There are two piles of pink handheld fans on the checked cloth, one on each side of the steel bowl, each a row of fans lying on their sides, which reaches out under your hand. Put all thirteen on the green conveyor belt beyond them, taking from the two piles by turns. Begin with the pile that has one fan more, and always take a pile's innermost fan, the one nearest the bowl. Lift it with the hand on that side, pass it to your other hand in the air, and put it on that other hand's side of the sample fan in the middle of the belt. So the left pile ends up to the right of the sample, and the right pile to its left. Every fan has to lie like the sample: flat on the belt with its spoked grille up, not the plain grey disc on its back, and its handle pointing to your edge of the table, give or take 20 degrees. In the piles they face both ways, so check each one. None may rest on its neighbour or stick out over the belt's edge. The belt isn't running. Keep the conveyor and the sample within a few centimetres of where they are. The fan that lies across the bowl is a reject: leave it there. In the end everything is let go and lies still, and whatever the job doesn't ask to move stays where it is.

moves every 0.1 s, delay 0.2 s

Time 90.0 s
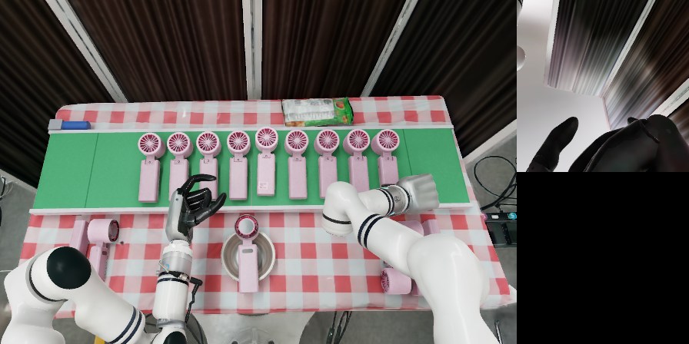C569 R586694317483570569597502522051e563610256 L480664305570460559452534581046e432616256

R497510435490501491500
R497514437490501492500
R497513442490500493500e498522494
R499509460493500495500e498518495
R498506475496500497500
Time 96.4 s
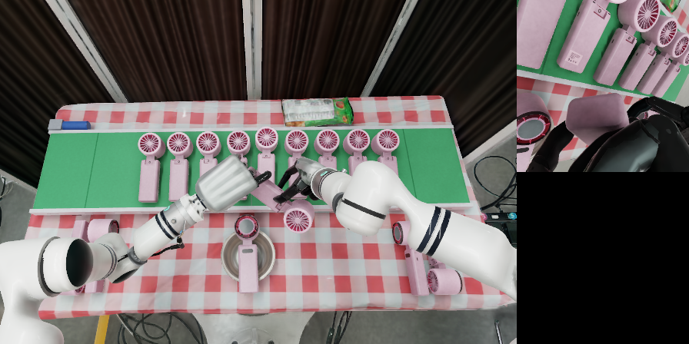C569 R511671303410543488518560578029e580592253 L499670310559580511572442537048e436608259

hold
hold
hold
R500499499500500500526
R502499499500500500526
R513494501500500500516 L493501503499497502490
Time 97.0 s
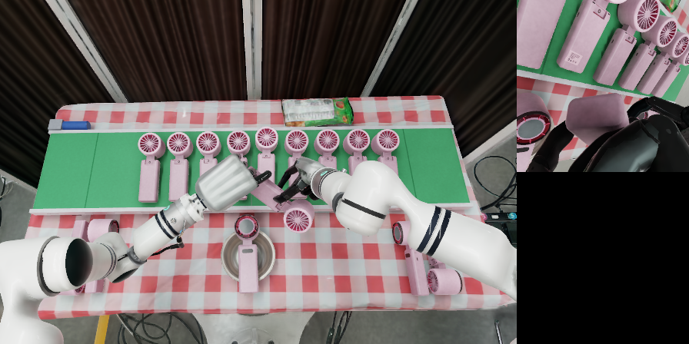C569 R511671304410543488518560578030e581591253 L499670310559580511572442537048e435607259

R525489504500500500505 L487503505497494504490
R528489505 L469505513494486506490
R522491503 L456506519492478507490
R512495502 L445504523491470502490
R505498501 L443502523491467497490
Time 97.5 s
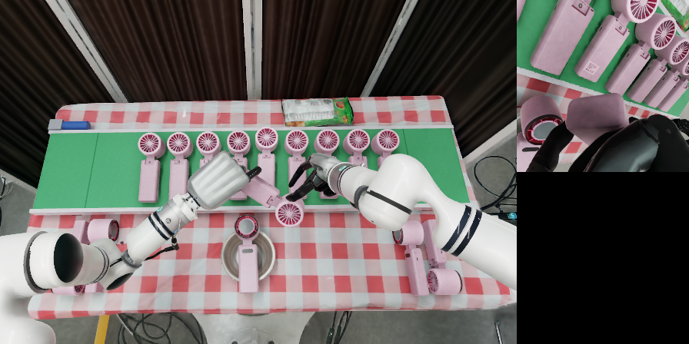C569 R519667304411543487518560578043e586589251 L491672313551585514570450551048e434603260

L440503520492464492490
R502501501 L441502518494463489490
R502501501 L444504513494464486490
R502501501 L446505510494464484490e483514493
R502501500 L448508505495464483490e485516493
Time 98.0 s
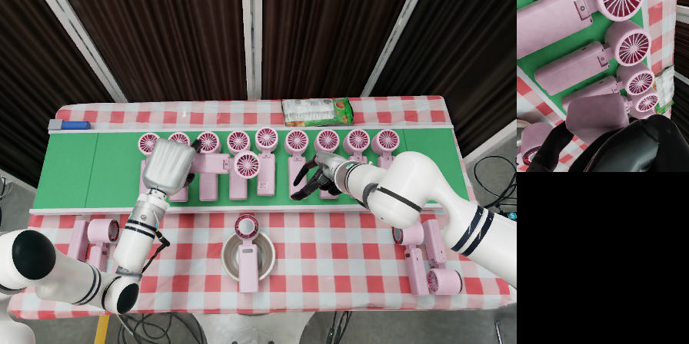C569 R521666305410543488518560578043e587588250 L459673324547581534515455588048e426601259

L449509503495464483490
L451512499495464484490
L453512497496464484490
L455515491495463484490
L456515489494462485490
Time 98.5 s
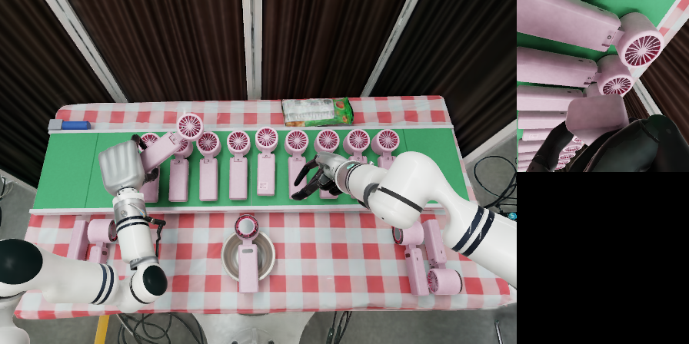C569 R521666305410543488518560578043e587588250 L436676326542572555453466581048e422607257

L460516486493463487490
L464516484493464488490
L475516485494471491490
L483516487495478494490
L493521492497488497490
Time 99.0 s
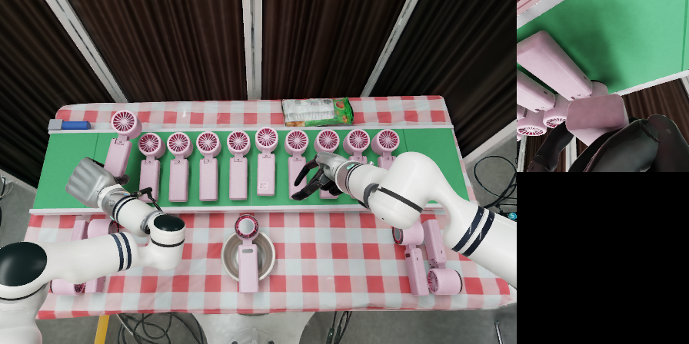C569 R521666305410543488518560578043e587588250 L413684320515572568406490532048e426612256

L499526497499495498490
L502531499
L502532500
L502529499
L502526499
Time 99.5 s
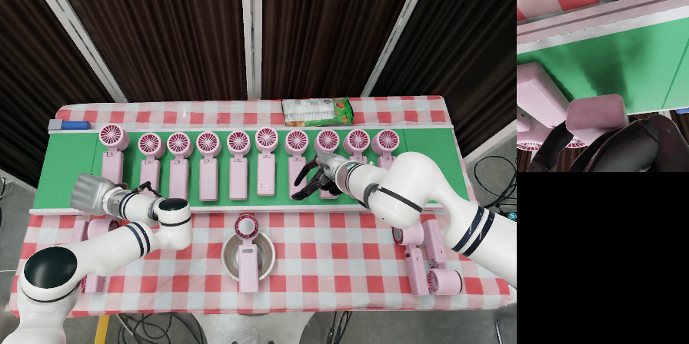C569 R521666305410543488518560578044e587588250 L410696318510573568402494520048e432619255

L501517501
L502511500
L502503501499502501517
L501499500499501501517
L500498501500501500512
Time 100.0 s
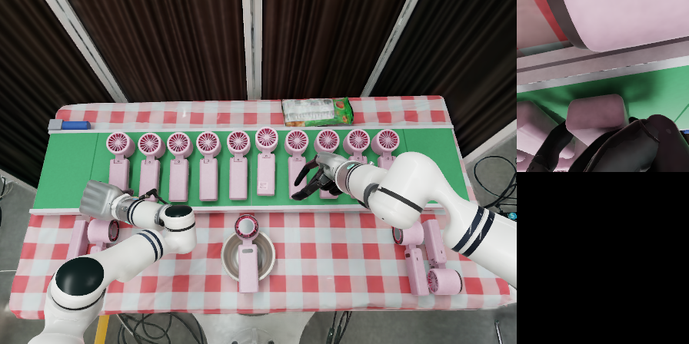C569 R521666305410543488518560578044e587588250 L411704317510573568402494520048e437625253

hold
hold
hold
hold
L500493499
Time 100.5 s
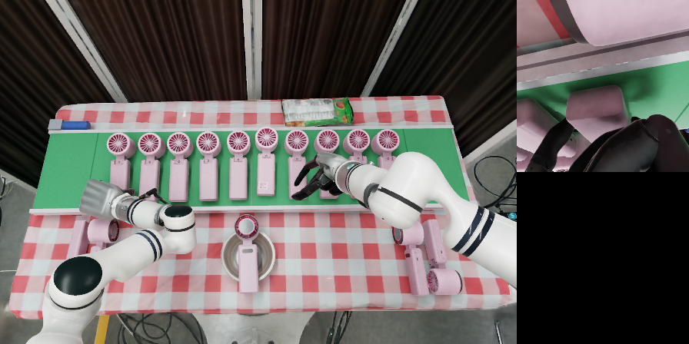C569 R521666305410543488518560578044e587588250 L411703318511573567402494521053e436624253

L500484499
L496472494498499502500
L494467488495499504500
L490476471489498508490
L486487457483498511490
L486502443477497512500
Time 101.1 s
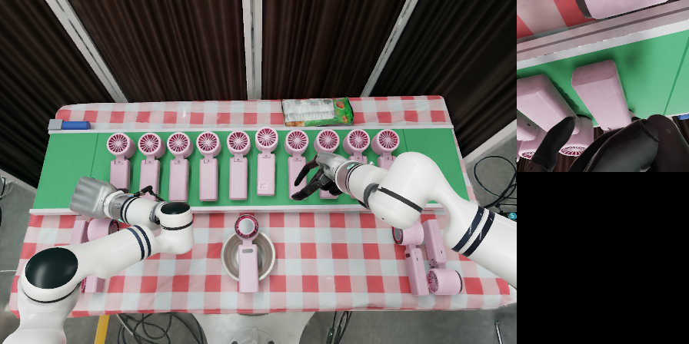C569 R521666305410543488518560578044e587588250 L409692312506579561403490522053e431619255

L484508438475497513500
L487516440476497511500
L489519446478497509500
L493515462485497506500
L497511476491498503500
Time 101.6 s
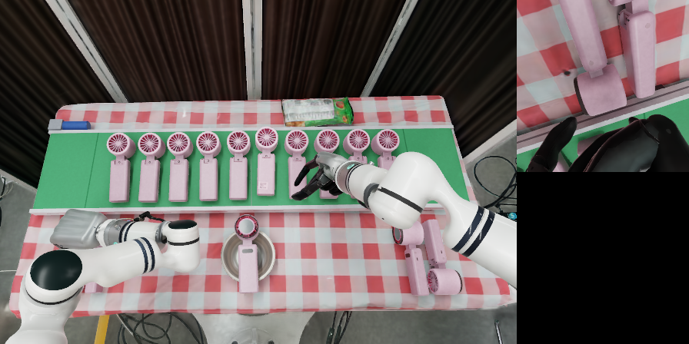C569 R521666305410543488518560578044e587588250 L402696284486596524405480524049e432621254

L498505489495499501500
L500502495
hold
hold
hold
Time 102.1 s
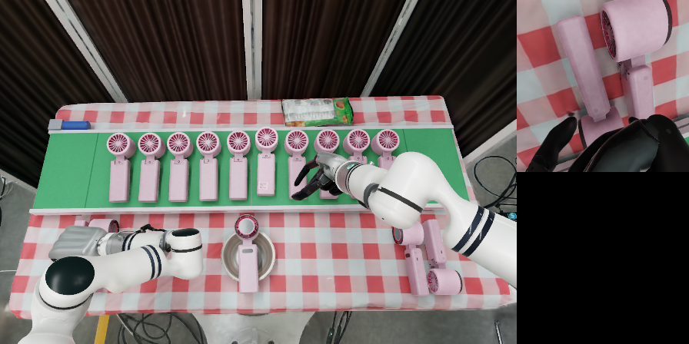C569 R521666305410543488518560578044e587588250 L401699278483597516405480523049e434625252

L501509499
L501517499
L501526500
L501529500
L503524500
L503516500
L501506501500501500463
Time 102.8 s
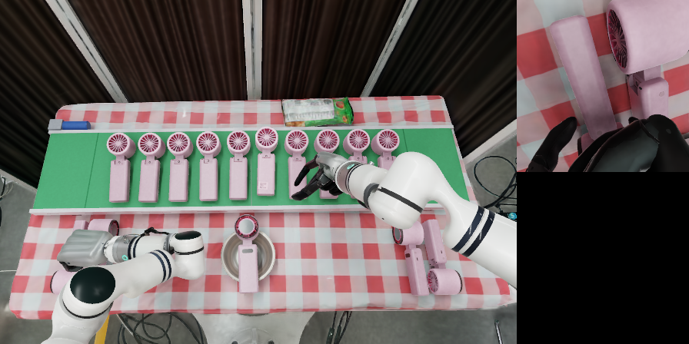C569 R521666305410543488518560578044e587588250 L401709277483597516405480523049e439630250

L501500500500501500463
L500498501500501500485
L499498501501500501484
L498489501501500501484
L499481500
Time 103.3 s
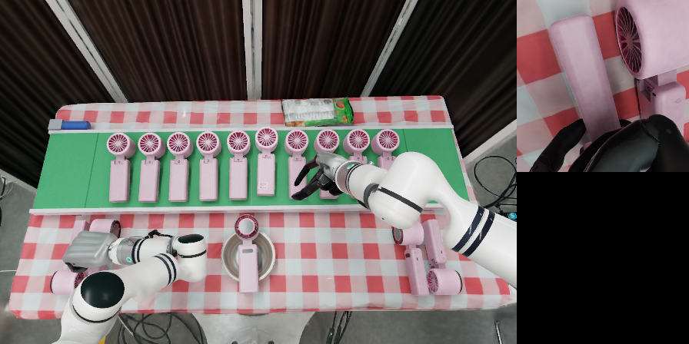C569 R521666305410543488518560578044e587588250 L401711277483597516405480524030e440631249

L497467501
L498458502501500500490e479466517
L507462507505502494490e476461517
L516469510507505489490
L531483513511507480490
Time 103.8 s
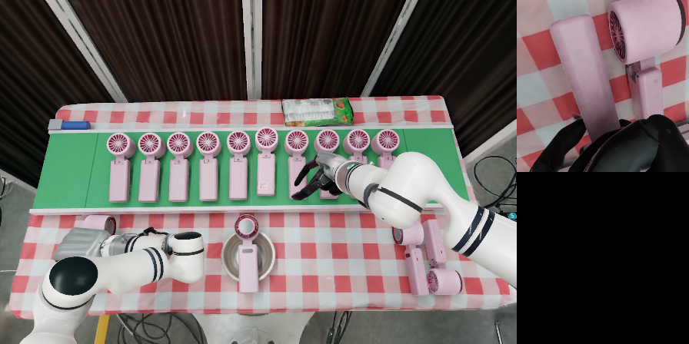C569 R521666305410543488518560578044e587588250 L403699278486598518405482525030e433623253

L540493516515507474490
R499500497498502503524 L548496517516507469490
R498501493495503506524 L551494516515506468490e467479491
R496501484488506515514 L552490515514503467490e467483488
R495501478483509522505 L554488513513502466490
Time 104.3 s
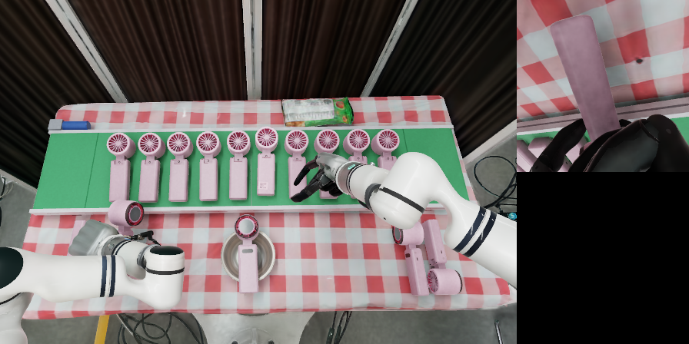C569 R521667303409539488517563576063e590590248 L426693285536584540409521537030e415610252

R495501473478513526500 L554485511512501465490
R493498472475514528500 L553484509511500465490
R494495472473514528500 L553480508509499464490
R496494472472514528500 L553478507508499464490
R498492472471512527500 L552475506506498463490
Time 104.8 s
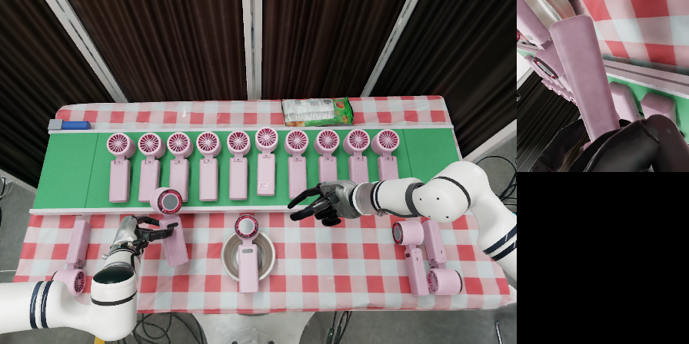C569 R519667292400499499499587549064e598600242 L452687290573544552433558545030e401608243

R499491472470511526500 L553474502504499463490
R500488473469509525500 L553471500502499463490
R502488472468507524500 L552469499501500463490
R504488474470503522500 L550466498500501463490
R506489475473501520500e486528497 L550465495499502463490
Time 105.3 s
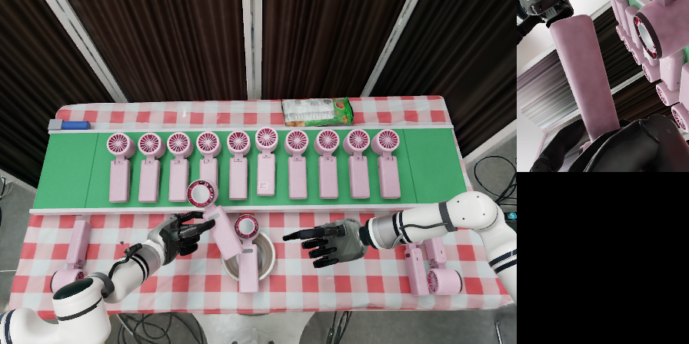C569 R519662277413462532459591499064e601618233 L481673291581483555484585550030e392618227

R504491482480500514500 L545466494497504465490
R503493488487499509500 L540468492496505469490e507509503
R501496496495499504500 L527476494497504479490
R499498498 L519483495499503486490
R499498500 L508492498500501493490
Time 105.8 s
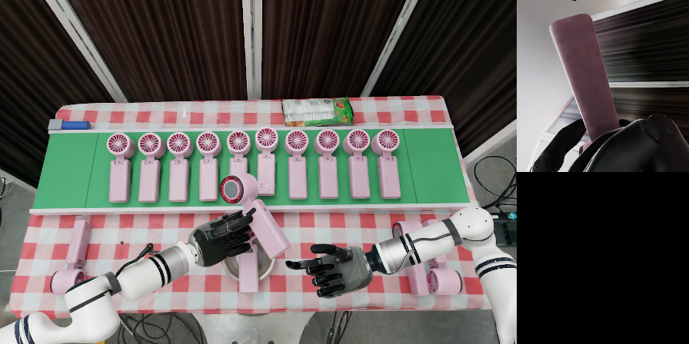C569 R522659269422457545442577474064e597627232 L500659289566447553530584546030e393626222

L504496498
L502498499
L501498500
L501498500e499497503
L501498500
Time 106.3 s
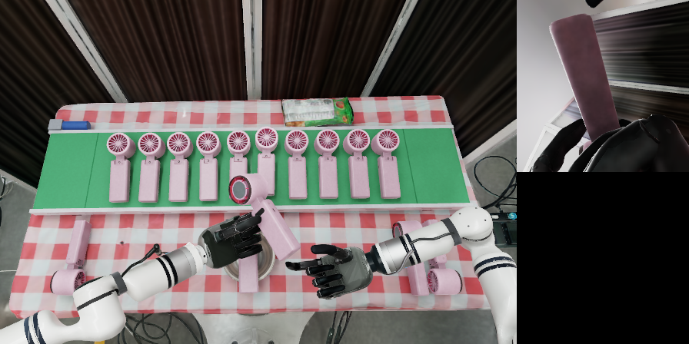C569 R521659269422456545442577473064e597627232 L503657288562442553538581545030e394627223

L501499499
hold
hold
hold
hold
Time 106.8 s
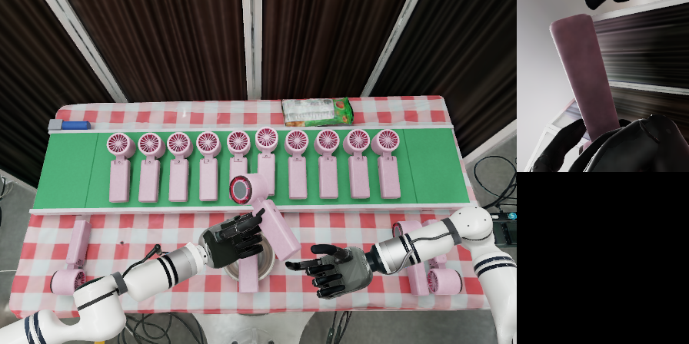C569 R521659269422456545441576473064e597627232 L503656288562441552539581545030e394627224

hold
R494497504
R490495508501499499500
R484491511
R481489513
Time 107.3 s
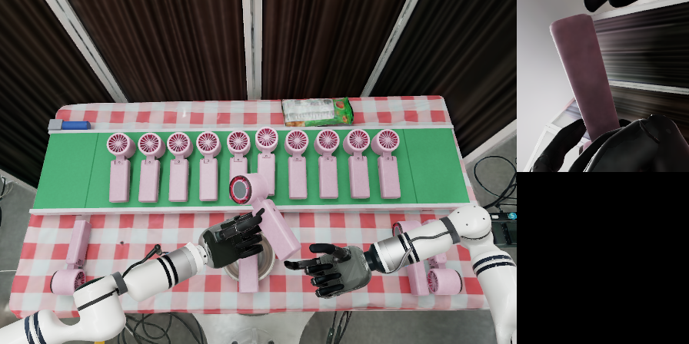C569 R519658270422456544442577473064e596626233 L503656288562441552539581545030e394627224

R484491510
R489494506
R495497502500500500460 L500498500
R499496501500500500460 L500497500
R500498501500500500480 L500498500
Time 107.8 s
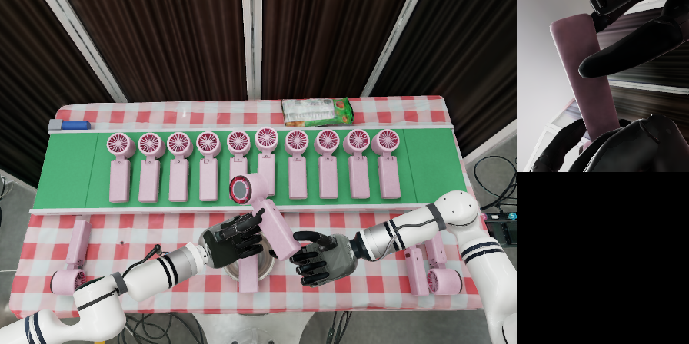C569 R513654274421456544442577473057e593625237 L503656288562441552539581545030e394626224

R500499501500500500484
R500500501500500500484
R500500500500500500484
hold
hold
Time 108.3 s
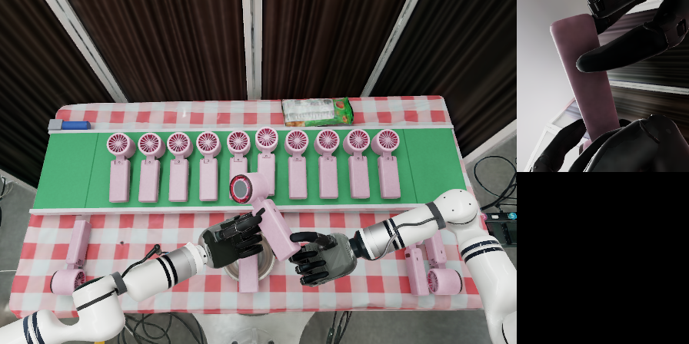C569 R513653274421456543442577473046e593625237 L503656288562441552539581545030e394626224

L499500499500500500527
L498501499500501500527
R505499503501501495490 L491508492500501500517
R509499506501502490490 L482519487499500501505
R522499513504503479490 L480521487
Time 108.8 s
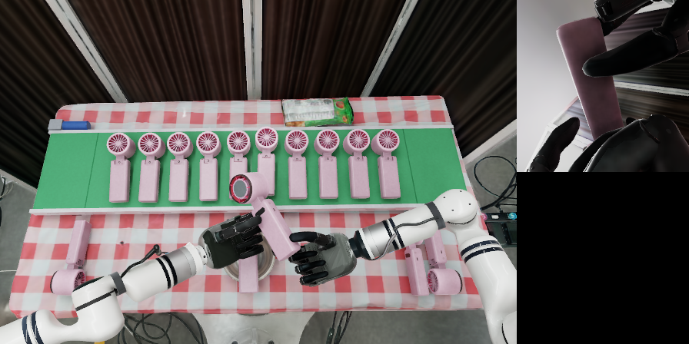C569 R513653274421457544443578473046e594623237 L503655287562440551540580545045e394625223

R533501518505504470490 L483517490
R543503523507504464490 L490510494
R547506524508503462490 L495507498
R551509525509503462490 L498504501
R553511525508504462490 L498504501
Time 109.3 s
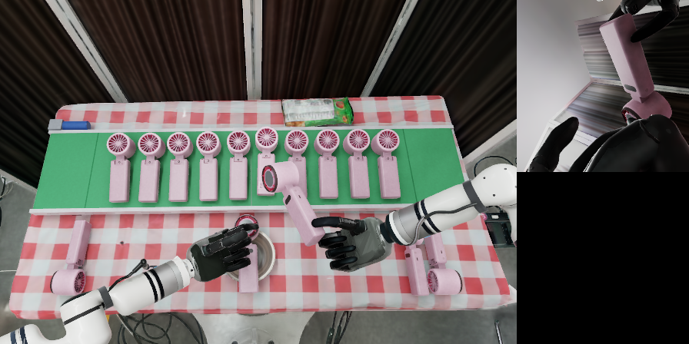C569 R528655282413494548483597481046e601604238 L497661282562441552540580544046e390624218

R556514525508504462490 L498503500
R557515525509503463490e487477508 L499503500
R558517525510502464490e487486509 L499503500
R558518525510501464490 L499502500
R557520526511501464490
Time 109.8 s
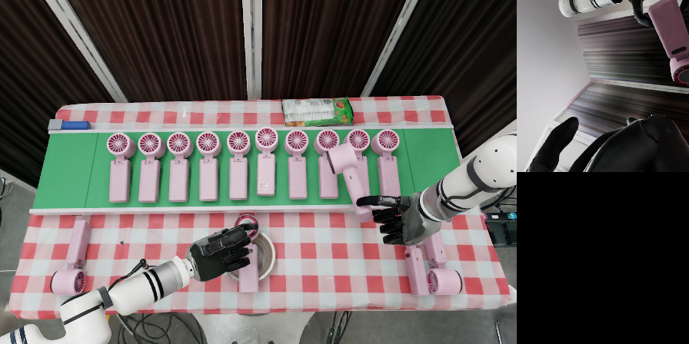C569 R556662295430541558546589493046e597585242 L497662282562441552539581544046e390624218

R557521527511501464490
R555523526511500465490
R554524527512500465490
R551526527513499465490
R550527527513498465490
